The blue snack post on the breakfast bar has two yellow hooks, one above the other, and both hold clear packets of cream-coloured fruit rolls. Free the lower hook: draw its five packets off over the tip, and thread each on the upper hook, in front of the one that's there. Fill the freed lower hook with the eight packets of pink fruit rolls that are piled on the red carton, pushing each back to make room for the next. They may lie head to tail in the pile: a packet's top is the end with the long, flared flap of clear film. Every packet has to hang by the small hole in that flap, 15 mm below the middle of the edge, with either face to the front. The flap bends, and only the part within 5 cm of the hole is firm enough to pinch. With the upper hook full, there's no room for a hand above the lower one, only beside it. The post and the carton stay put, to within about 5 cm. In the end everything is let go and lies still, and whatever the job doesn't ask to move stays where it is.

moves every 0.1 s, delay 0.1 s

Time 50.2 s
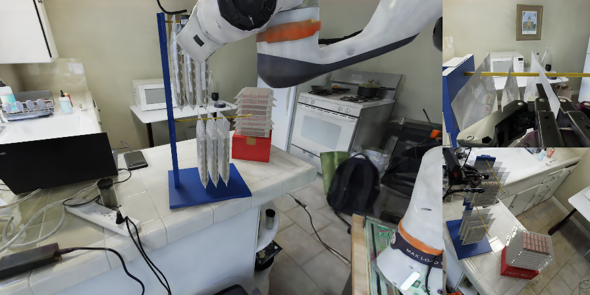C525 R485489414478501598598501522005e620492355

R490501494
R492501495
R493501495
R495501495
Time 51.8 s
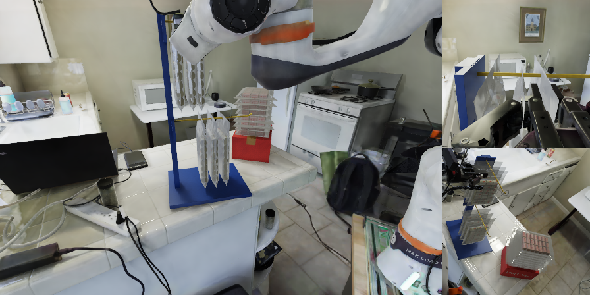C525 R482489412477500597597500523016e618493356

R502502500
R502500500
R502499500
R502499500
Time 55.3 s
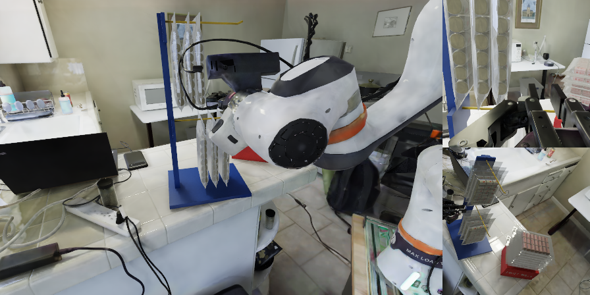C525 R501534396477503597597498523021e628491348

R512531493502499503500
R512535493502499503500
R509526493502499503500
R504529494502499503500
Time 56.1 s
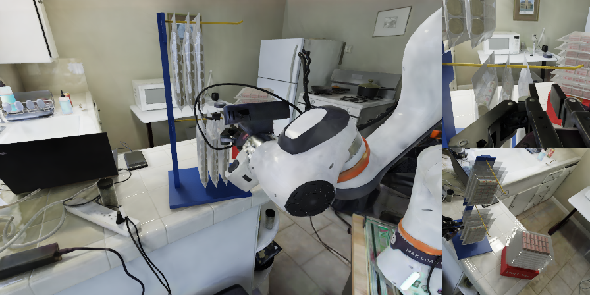C525 R508554397477504597597499523021e626492349

R487506506504499503500
R486501509504499503500
R486498511504499503500
R487498509503499503500
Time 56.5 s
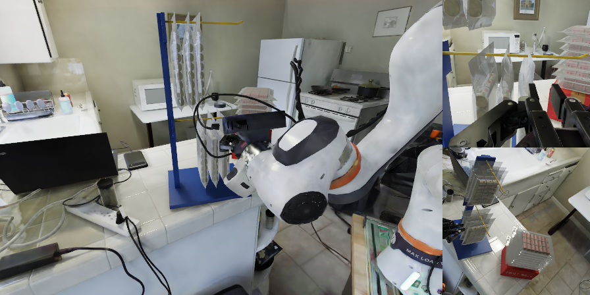C525 R507559400477503597597499523021e623492351

R487497507503499503500
R486496505502499503500
R486496505502498502500
R485496506502498502500
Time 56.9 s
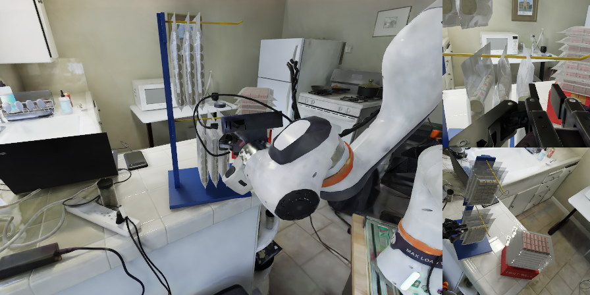C525 R507559403478502598598499522021e622492352

R484496505502498502500
R485497502501498502500
R485497499501497502500
R484496497501497503500
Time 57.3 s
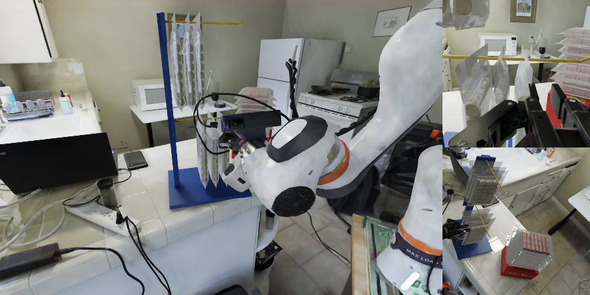C525 R507559406479502598598498521021e621492352

R485496496501497503500
R485496497501497503500
R487497497
R490498498
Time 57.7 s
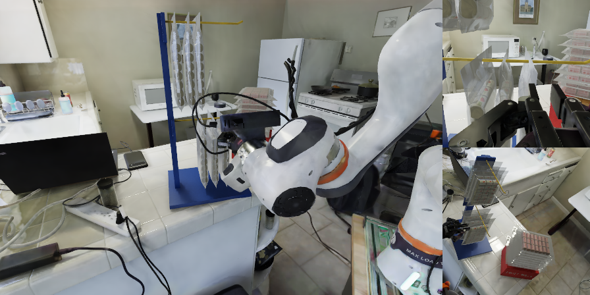C525 R506558405477501597597500523021e621492353

R493499498
R496500499
hold
hold
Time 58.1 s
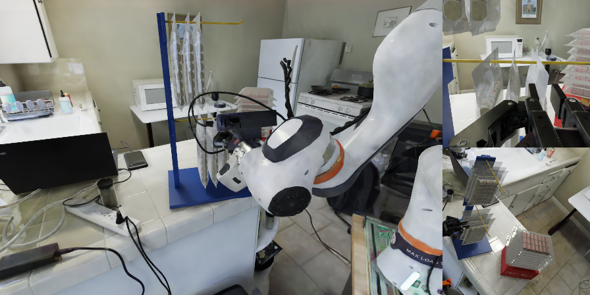C525 R503558405476501597597501524021e619492353

R502499499
R503498499
R503498500
R503498500
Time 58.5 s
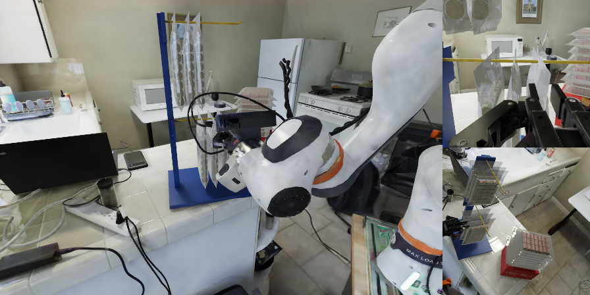C525 R503558405476501597597501524021e619493354

R503498501
R503498500
R503498500
R503499500
R502499500
R502499502
R501500505
R500500509
R499500513
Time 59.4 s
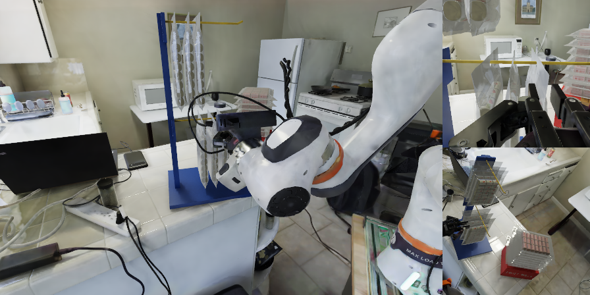C525 R503558405477501597597501523021e619493354

R497500517
R496501519
R495502515
R493504514
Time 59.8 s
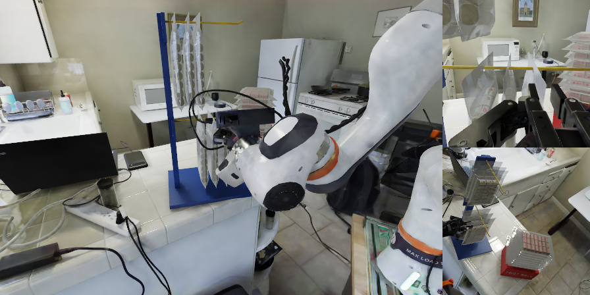C525 R504557410478499598598501522021e619493354

R492504512
R492505511
R492505511
R492505510
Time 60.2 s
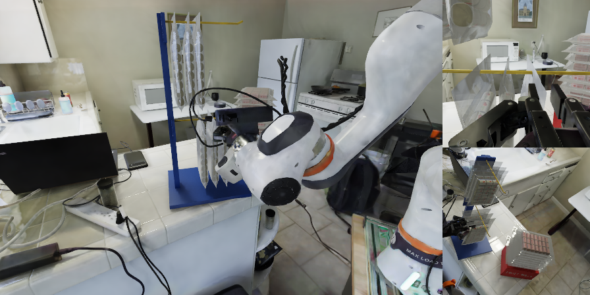C525 R503557413478499598598500522021e619493355

R491505510
R491506510
R491506508
R491506506
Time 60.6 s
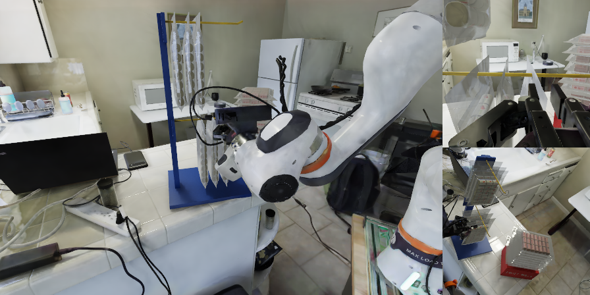C525 R503557415478498598598500522021e619493355

R492506504
R492506503
R493505502498499499479
R495503501499500499479
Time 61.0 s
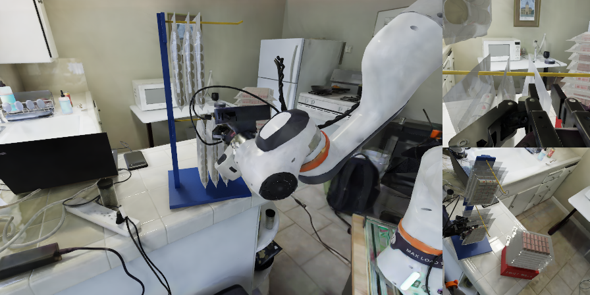C525 R502557416477500597597500523019e619493356

R496502500500500500482
R498501499500500499493
R499501499500500499495
R500501499500500499495
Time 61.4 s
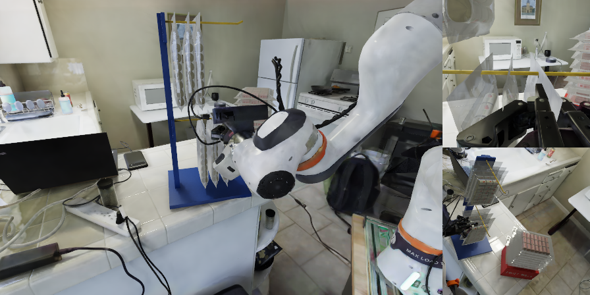C525 R501558417477500597597501523005e618493356

R500501499500500499495
hold
hold
hold
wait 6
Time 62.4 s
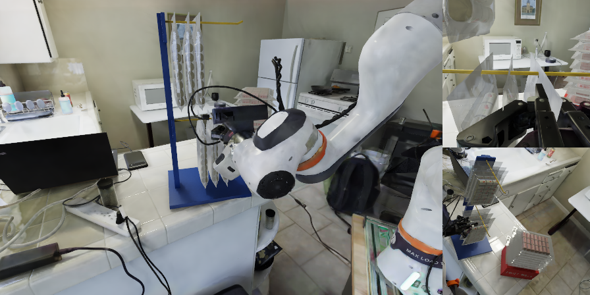C525 R501558417477500597597500523005e618493356

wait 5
R505500499
R509500500
R521499503
R534499505
R548499509
R560499513
R565499514
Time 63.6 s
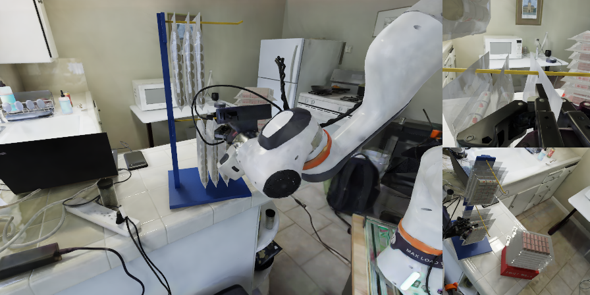C525 R504558417476501597597499524005e622492354

R566498515
R561496513500502503495
R555493512500502503495
R551490510500502504495
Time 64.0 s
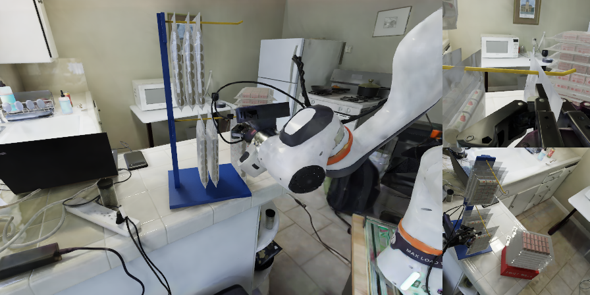C525 R518558421476501597597497524005e634491348

R549487508500501504495
R548480507500501504495
R548473506501501504495
R542457505502502503495
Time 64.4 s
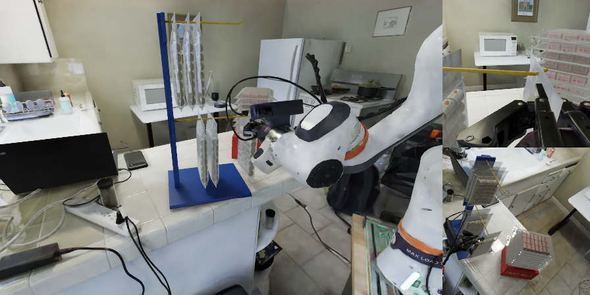C525 R526556422475503597597499525005e644492343

R535443504503502503495
R526425502503502503495
R520413501503501503495
R517429500503501502495
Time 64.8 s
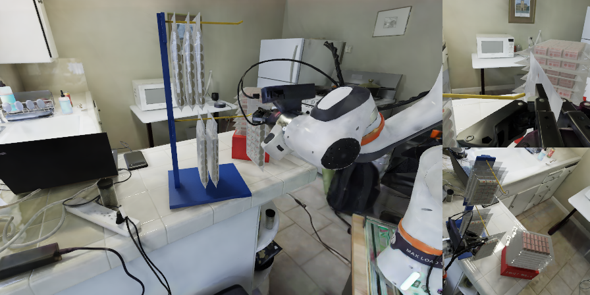C525 R531543423476503597597499524005e654495339

R514426500503501502495
R513424501
R511415502
R511407503
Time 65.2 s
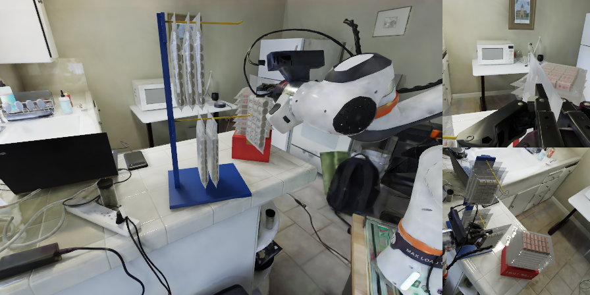C525 R532524423476502597597499524005e662497336

R511429502
R510430501
R509428500
R492430497
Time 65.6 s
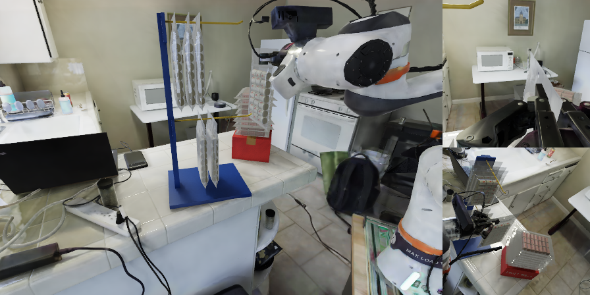C525 R532505424476501597597499524005e664498336

R477433494
R472453494
R473472496
R479485500500503501495
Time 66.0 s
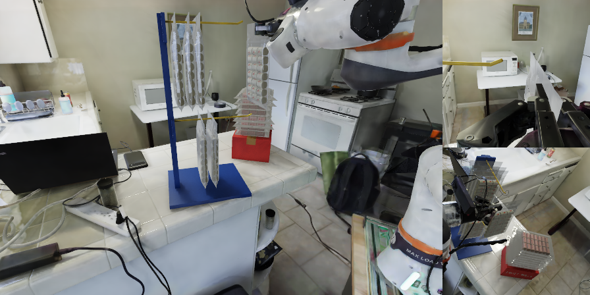C525 R524491421473501596596500527005e660496338

R487488501501504501495
R493487501501504501495
R498484501502505502495
R501483500502505502495
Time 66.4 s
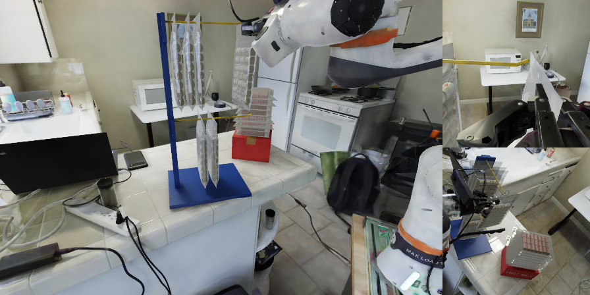C525 R518492421473503596596499527005e655494340

R501484500502505502495
R501484500502504502495
R504485502502504502495
R507485503502504503495
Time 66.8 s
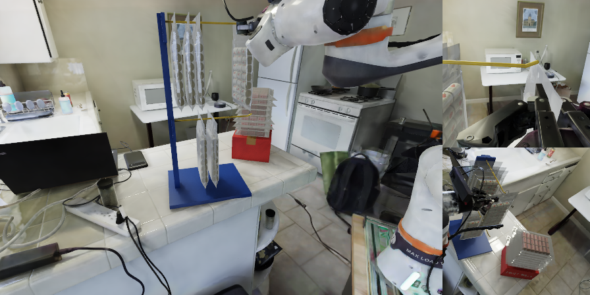C525 R516492420473503596596498527005e652493341

R509484503502505503495
R510484503503505503495
R511484502503505503495
R511484502503504503495
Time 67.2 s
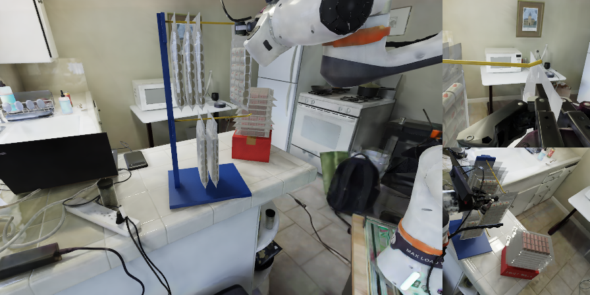C525 R515492420474503596596498526005e651493341

R509484502502503503495
R507486501502502503495
R506489499
R505497499
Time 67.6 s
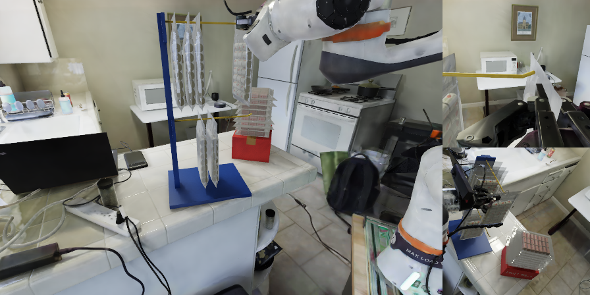C525 R517488421476501597597500524005e651493340

R503503499
R502506500
R501506501
R501506501
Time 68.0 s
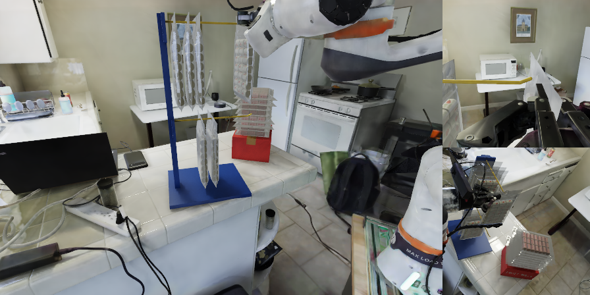C525 R517487420477500597597501523005e651494340

R501505500
R501503500
hold
hold
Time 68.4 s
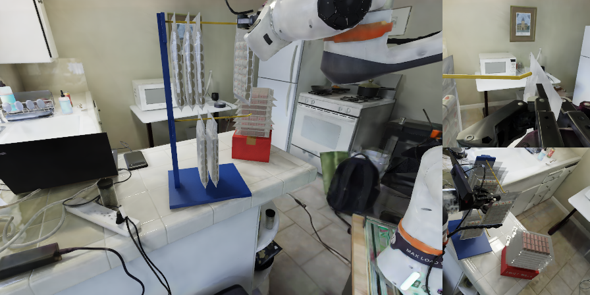C525 R517488421477501597597500523005e651494340

R501498499
hold
hold
hold
hold
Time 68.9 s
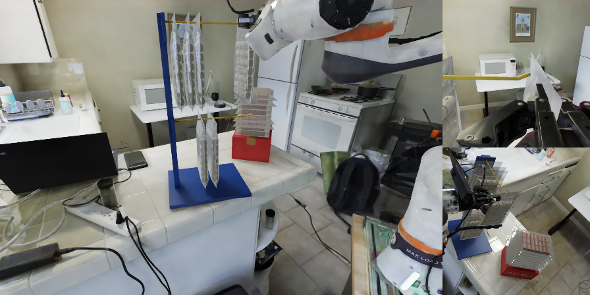C525 R518488420477500597597501523005e652494340

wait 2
R497500500
R495500500
R493499500
R490499499
R486499499
R483500498
R481501498
R479501499
R482499501
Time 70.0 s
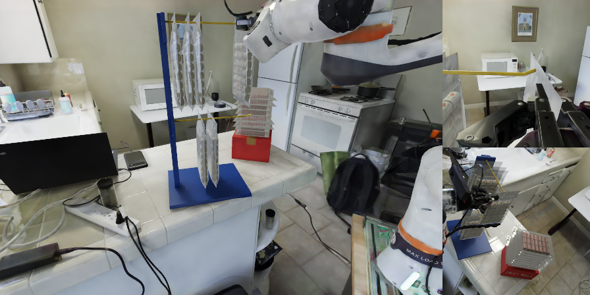C525 R516489419476500597597500524005e651494340

R480499500
R477499499
R475500498
R474500498
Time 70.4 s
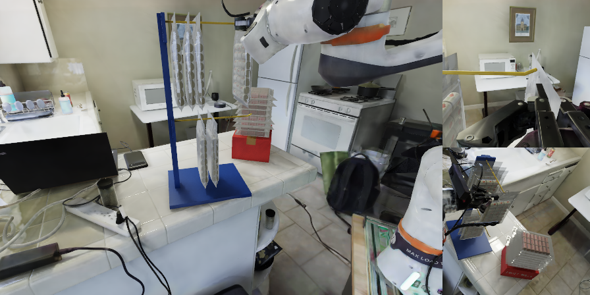C525 R516489419478500598598500522005e649493340

R473500498
R472500497
R473501498
R473501498
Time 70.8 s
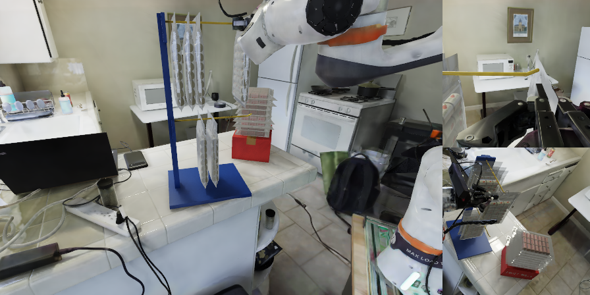C525 R515489419480499598598501520005e648493341

R473500498499497499495
R473500498499497499495
R473500498499496499495
R473500498499496499495
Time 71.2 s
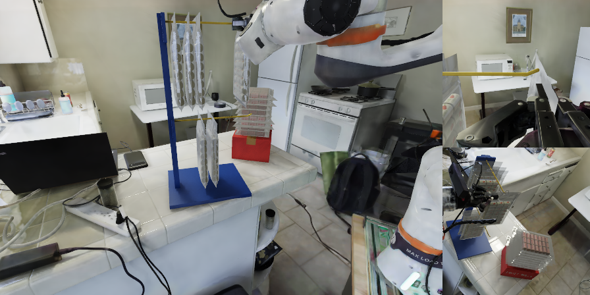C525 R515489419480499598598501520005e648493341

R473500498499496499495
R473500498499496499495
R473500498499496499495
R473500498499496499495
R473501498499496499495
R473500498499496499495
R473500498499496499495
R500500500500500500495
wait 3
R503500501
R505500501
R513499504
R519498507500498500495
R522496509499497499495
R522495510499496499495
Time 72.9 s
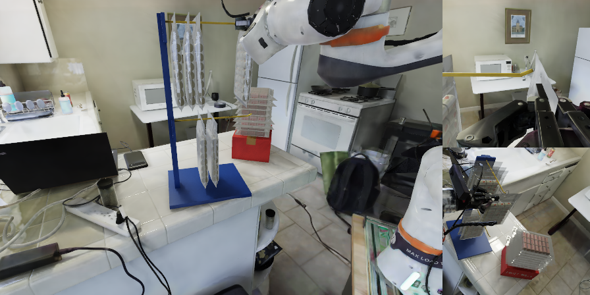C525 R518489420480499598598501520005e650493340

R516496506499497498495
R505498501499497498495
R496501498499498497495
R489502497499498497495
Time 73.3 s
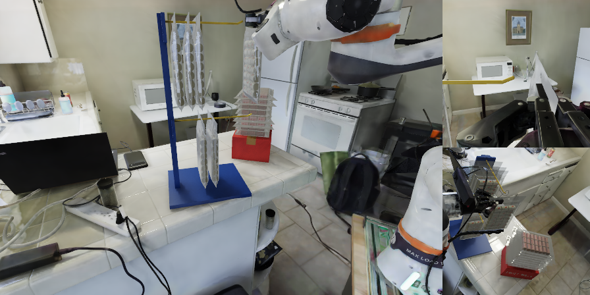C525 R523487422479498598598502521005e654495338

R487503497499498497495
R485503497499498497495
R483502497498498497495
R482501498498499498495
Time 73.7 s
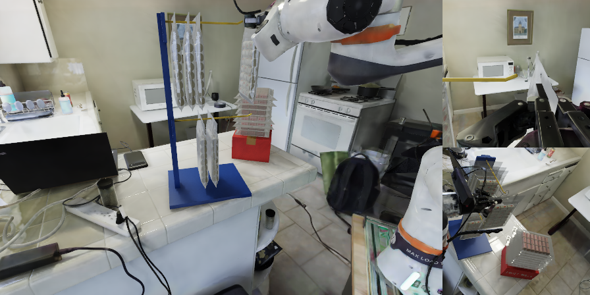C525 R522487421478498598598502522005e654495338

R484499499
R486498500
R488497501
R489497501
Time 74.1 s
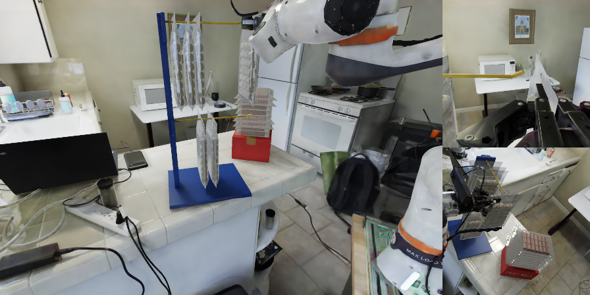C525 R520488420477499597597501523005e653494338

R490497501
R491498501
R494499501
R498500501
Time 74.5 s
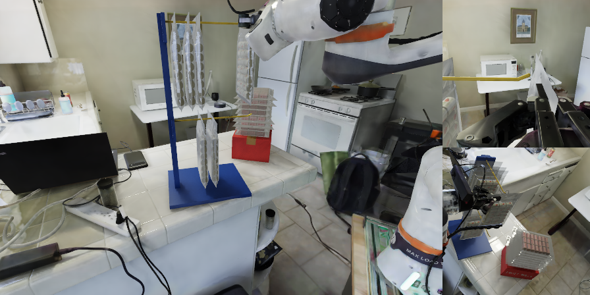C525 R517487421477500597597501523005e652494339

hold
R502500499
R503500498
R502500498
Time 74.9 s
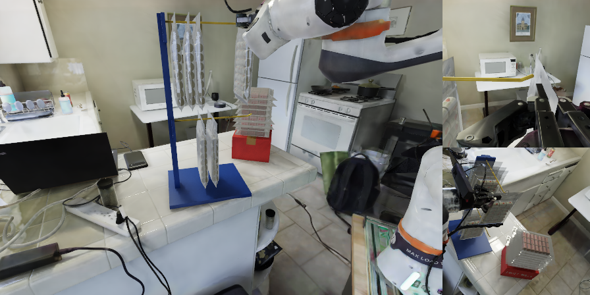C525 R517487421477501597597501523005e650493340

R502500499
R502500499
R502500499
R502500499
R502500500
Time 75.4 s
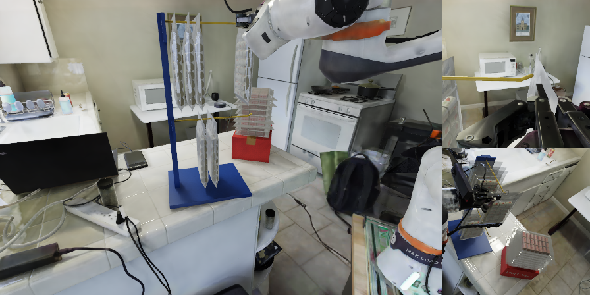C525 R517487421477501597597500523005e650493340

R502500500
R500500499501499500495
R498500499
R495500498
R491500497
R488502497
R485503497
R485503499
R484502500
